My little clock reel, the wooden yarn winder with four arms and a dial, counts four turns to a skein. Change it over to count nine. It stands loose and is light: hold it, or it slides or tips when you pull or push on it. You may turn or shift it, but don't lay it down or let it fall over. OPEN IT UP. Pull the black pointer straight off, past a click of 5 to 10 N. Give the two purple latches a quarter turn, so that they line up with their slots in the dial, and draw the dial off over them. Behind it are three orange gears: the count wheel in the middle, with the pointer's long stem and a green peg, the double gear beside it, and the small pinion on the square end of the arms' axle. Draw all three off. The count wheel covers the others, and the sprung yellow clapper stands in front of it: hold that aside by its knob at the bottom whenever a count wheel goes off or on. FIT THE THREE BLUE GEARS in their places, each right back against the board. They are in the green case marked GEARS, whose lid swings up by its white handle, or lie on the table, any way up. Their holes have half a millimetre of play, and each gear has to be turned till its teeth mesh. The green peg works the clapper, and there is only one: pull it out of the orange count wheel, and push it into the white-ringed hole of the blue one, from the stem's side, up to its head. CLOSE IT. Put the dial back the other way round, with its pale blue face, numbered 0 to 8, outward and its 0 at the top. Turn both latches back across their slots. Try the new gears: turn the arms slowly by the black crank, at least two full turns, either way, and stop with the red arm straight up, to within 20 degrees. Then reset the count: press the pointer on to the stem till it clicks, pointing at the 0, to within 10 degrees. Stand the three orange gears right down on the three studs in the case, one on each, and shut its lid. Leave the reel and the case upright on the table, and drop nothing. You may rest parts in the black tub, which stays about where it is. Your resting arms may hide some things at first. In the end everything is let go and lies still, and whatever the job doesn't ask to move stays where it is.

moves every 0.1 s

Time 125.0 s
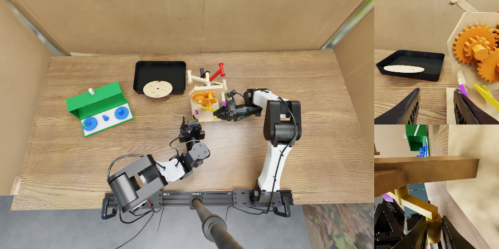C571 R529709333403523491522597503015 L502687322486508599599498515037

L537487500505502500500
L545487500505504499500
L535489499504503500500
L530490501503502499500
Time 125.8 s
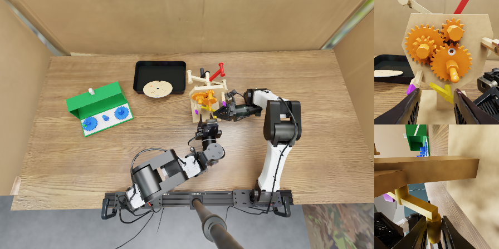C571 R529709333403523491522597503015 L519687325492504600600499508037

L518490500503501497500
L515490501503501497500
L513490503502501497500
L513490505502501497500
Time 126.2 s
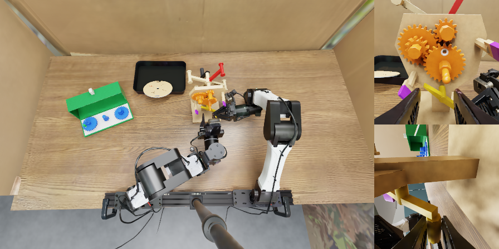C571 R529709333403523491522597503015 L522687325493502600600498507037

L513490507502501497500
L513492507
L511491506
L509490505
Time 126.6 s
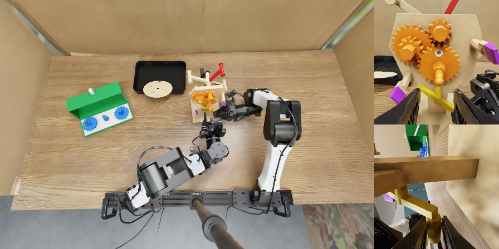C571 R529709333403523491522597503015 L523687326493502600600498507037

L507490504
L507491503
L507491503
L505493502
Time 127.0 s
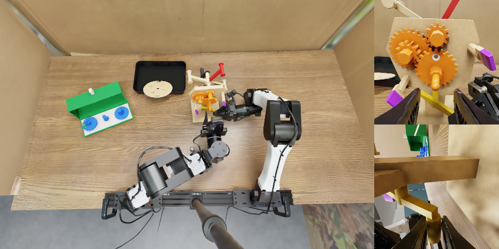C571 R529709333403523491522597503015 L525685327493501600600496507037

L503496501
L502497500
L501498500
hold
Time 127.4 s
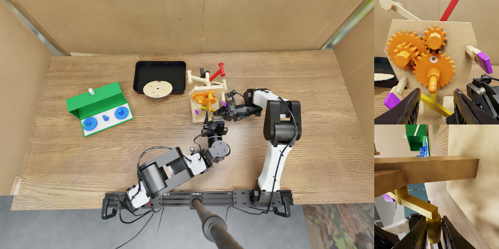C571 R529709333403523491522597503015 L525685327494501600600496506037

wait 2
L498499507500499498500
L496499512500498497500
L496499512501498497500
L497501511501499497500
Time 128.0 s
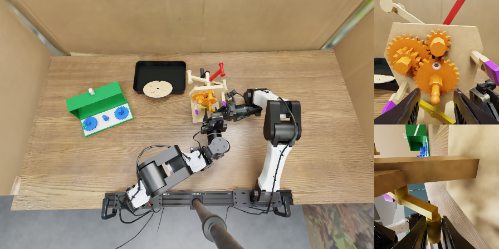C571 R529709333403523491522597503015 L524684330492501600600495508037

L499503510
L499502510
L499501509
L500502509
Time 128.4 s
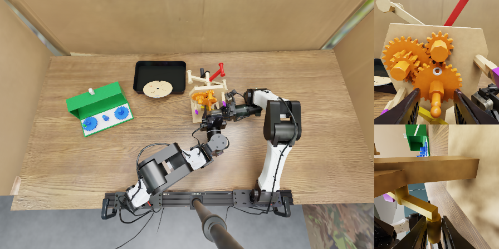C571 R529709333403523491522597503015 L524684333491500600599494509037

L500504509
L500504509
L500504506
L500504503
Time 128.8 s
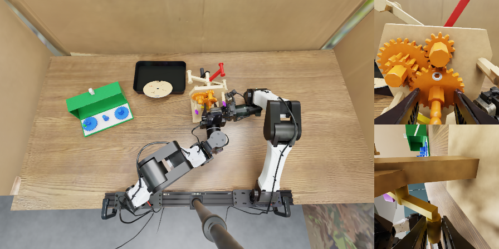C571 R529709333403523491522597503015 L524684336492500600599494508037

L501504501499500499492
L500504501499500499492
L500503501500500498484
L500502501500500498484
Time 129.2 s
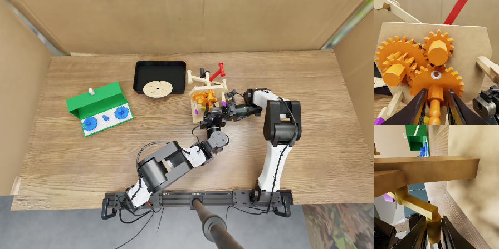C571 R529709333403523491522597503015 L524684336492501600599494508020

L500502500500500498485
L500502500500500498489
L501502500500500499493
L501502500500500500493
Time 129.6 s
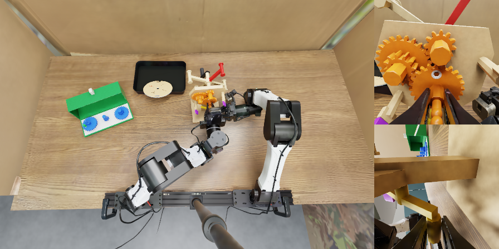C571 R529709333403523491522597503015 L523684336492501600599492509016

L501502500500500501493
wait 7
L501502495
L501502491
L501502484
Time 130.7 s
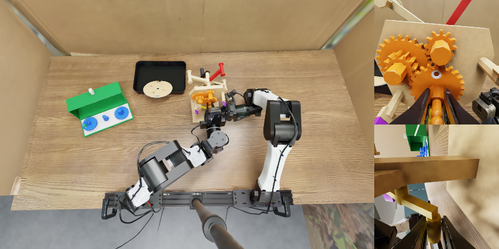C571 R529709333403522491522597503015 L523684336491501600599492509016

L501502477
L501502470
L501502467
L493498463497502506490
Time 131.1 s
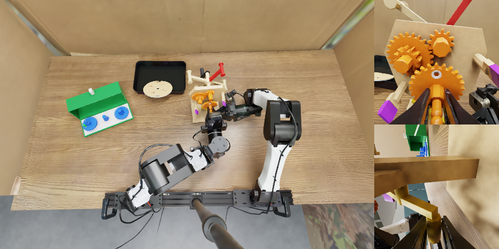C571 R529709333403523491522597503015 L524684331489500599599490510016

L486494460495503511490
L472490463493503514490
L460480471493501513490
L467479481497500506490
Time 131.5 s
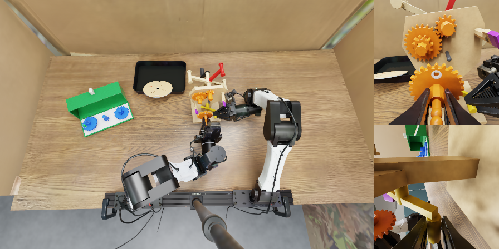C571 R529709333403523491522597503015 L518685320495509599599512504016

L469485485496501505490
L465498486491502511490
L460502488487503511490
L461498493487503507490
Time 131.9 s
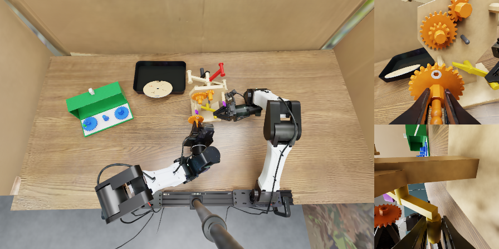C571 R529709333403523491522597503015 L508687316495523597595531498016

L465501497486502504490
L468506497484503503490
L471508498482502502490
L475505500482502499490
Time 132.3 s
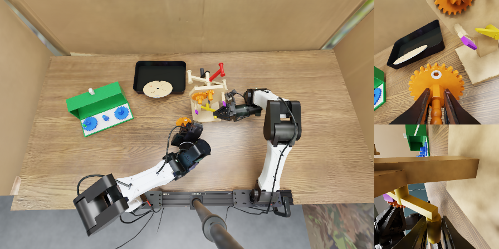C571 R529709333403523491522597503015 L495693315491545589589543487016

L481500503482501496490
L485496505483501494490
L486496506482500493490
L485498506482499493490
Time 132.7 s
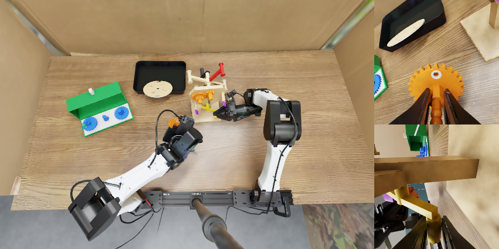C571 R529709333403523491522597503015 L488697315488564576588542478016

L486498506482499493490
L487500506481499493490
L486504506480499493490
L486506506480499493490
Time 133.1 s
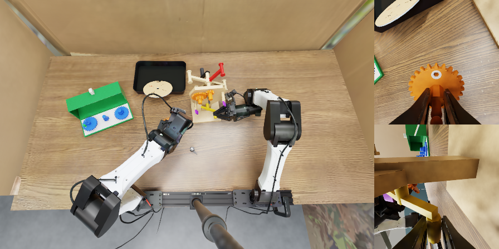C571 R529709333403523491522597503015 L479699317488583555592530474016

L486506506480498493490
L486506506481498492490
L485506507481497491490
L484506506481496491490
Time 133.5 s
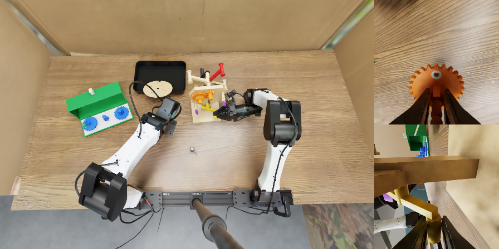C571 R529709333403523491522597503015 L472703319490595530595518475016

L485506506482496491490
L485507505483496491490
L485508504483495492490
L485510502484495493490
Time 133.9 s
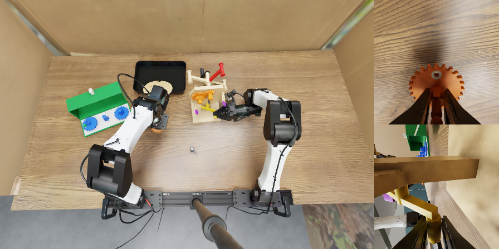C571 R529709333403523491522597503015 L465708320495600506598506481016

L491512502490497494490
L496513501495499496490
L499511500498501498490
L499507500
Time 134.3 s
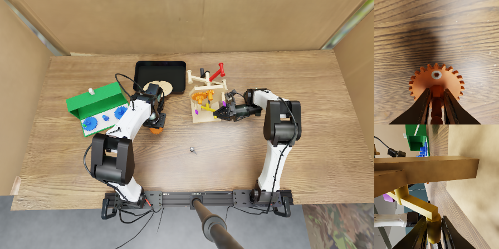C571 R529709333403523491522597503015 L464713320499600497599500484016

L498506500
L498507499
L497509497
L496510494
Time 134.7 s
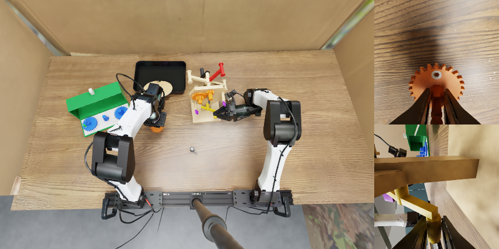C571 R529709333403523491522597503015 L464714322500600500599500483016

L496511492
L496512491
L496511491
L496508491
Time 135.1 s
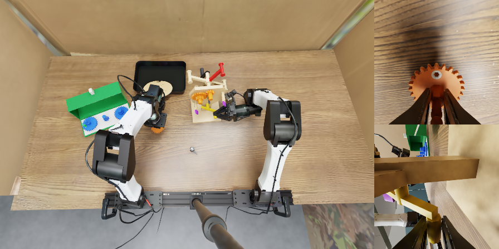C571 R529709333403523491522597503015 L464717322500600499599500483016

L496505492
L496504492
L496504492
L496504492
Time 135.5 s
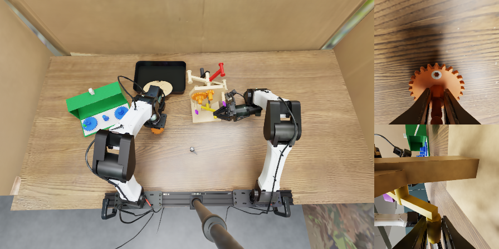C571 R529709333403523491522597503015 L464717321500600498599500483016

L497502494
L497501496
L497501496
L498500497500500500525
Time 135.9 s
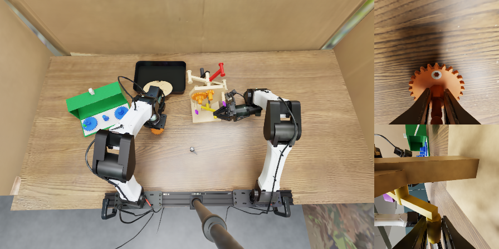C571 R529709333403523491522597503015 L464718321500600498598500483020

L500500499500500500525
L500499500500500500516
L501498501
L502490507503500500500
L503482512506500499500
L504469513509500499500
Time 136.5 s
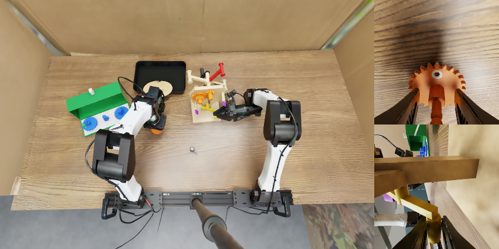C571 R529709333403523491522597503015 L464718321500600498598500483039

L506456514511500500500
L510449509516501502500
L514449505521502504500
L519456502524503506500
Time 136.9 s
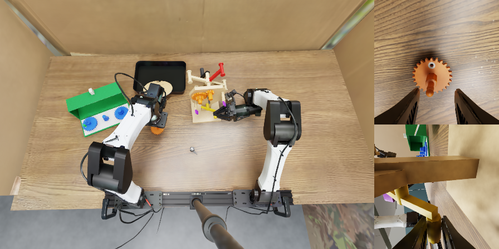C571 R529709333403523491522597503015 L467706322500599511598502480039

L518467500524502507500
L516475500524500508500
L515477500525498509500
L515476501526497508500
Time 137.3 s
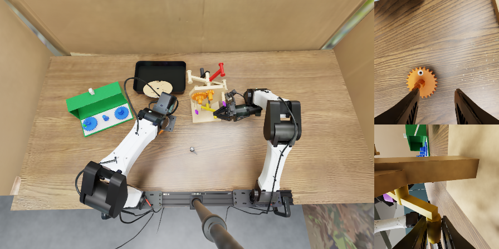C571 R529709333403523491522597503015 L476700322497593536596512476039

L514475501527496507500
L513476502527495506500
L514476501527494505500
L514476502527493504500
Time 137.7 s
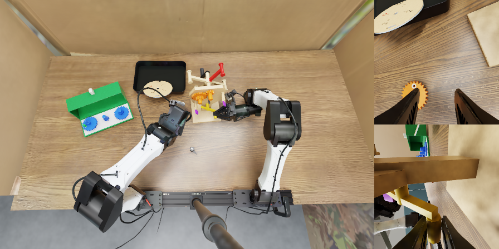C571 R529709333403523491522597503015 L484696323495580560596521480039

L513476502528493503500
L513475502528492501500
L512475500528491499500
L513474500527491497500
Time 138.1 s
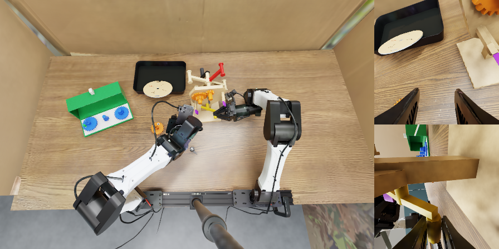C571 R529709333403523491522597503015 L493692324496561579597523488039

L512475499526490496500
L513476499525490495500
L514481498524490494500
L514486496521490494500
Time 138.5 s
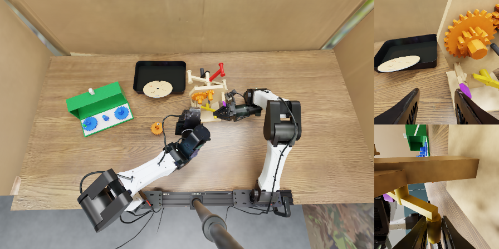C571 R529709333403523491522597503015 L502684326497536593599512498039

L515487495520490494500
L517486494519490492500
L519487493517491491500
L521489492514492490500
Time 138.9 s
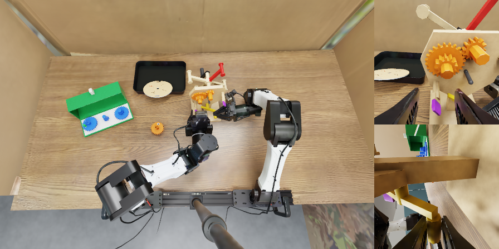C571 R529709333403523491522597503015 L511679325496515599600495505039

L523488493512493490500
L518488495509494493500
L519484497507495493500
L518483497505496493500
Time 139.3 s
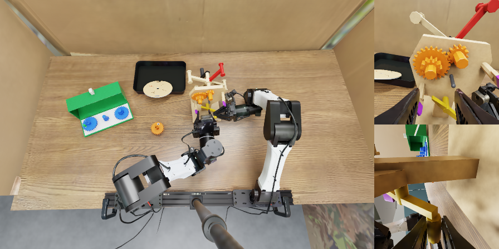C571 R529709333403523491522597503015 L517678325493506600599486507039

L519484497505497492500
L517485497505498492500
L514488497504498493500
L512489500502499495500
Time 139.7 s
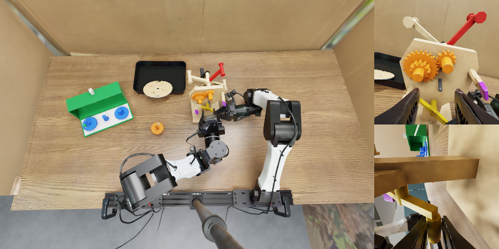C571 R529709333403523491522597503015 L521676325493503600598479507039

L510489502502499496500
L509490505502499496500
L508491506502499496500
L508491506502499496500
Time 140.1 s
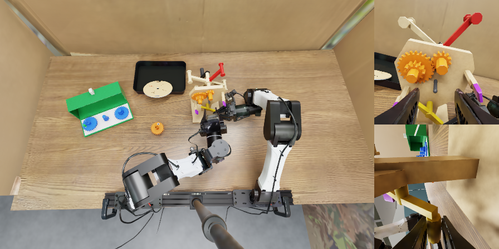C571 R529709333403523491522597503015 L523675325493502600597478507039

L506490504502499496500
L504491503501499496500
L503491503501499497500
L503491503501499497500
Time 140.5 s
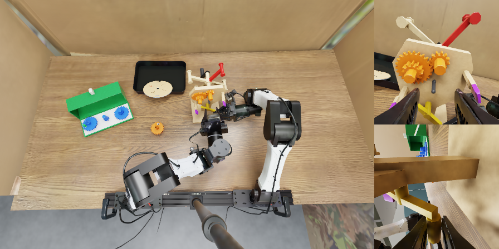C571 R529709333403523491522597503015 L524675326493502600597478507039

L503490503502499496500
L502493501501499497500
L500497501
hold
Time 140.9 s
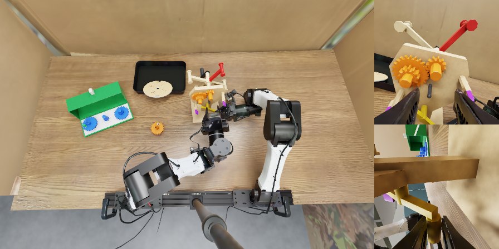C571 R529709333403523491522597503015 L525673326493501600597475507039

hold
hold
L499500508500500501500
L498500515501500502500
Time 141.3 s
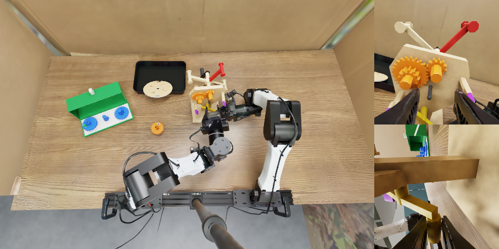C571 R529709333403523491522597503015 L524672328491501600596474508039

L498501514
L501502512500501503500
L504501511500503503500
L504500511500503502500
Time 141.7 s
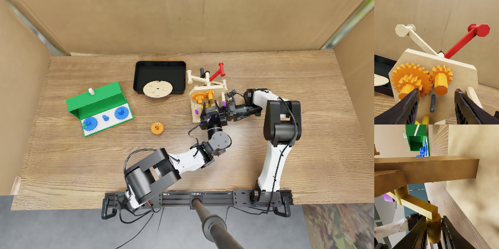C571 R529709333403523491522597503015 L522672332489500599596474511039

L504502510500503503500
L505503506500503503500
L505502506500503503500
L504501507500503502500
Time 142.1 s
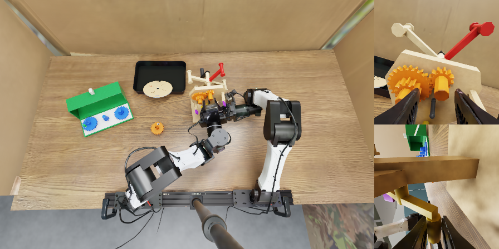C571 R529709333403523491522597503015 L522673335489500599596475510039

L504500509500503502500
L504501507500503502500
L505503504499503502500
L505503502499503502500
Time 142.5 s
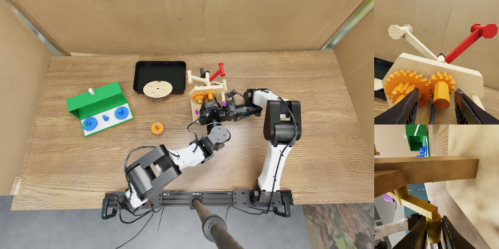C571 R529709333403523491522597503015 L522672337490500599596475510039

L505502501500503502492
L504501501500502501492
L504501501500502501484
L503501500500502501484
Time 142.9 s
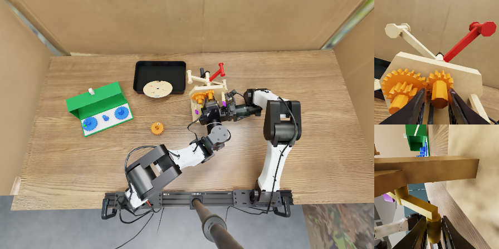C571 R529709333403523491522597503015 L523673337491500600597476509022

L503501500500501501484
L501501500500500501488
L500502500500500501490
L500502500500500501491
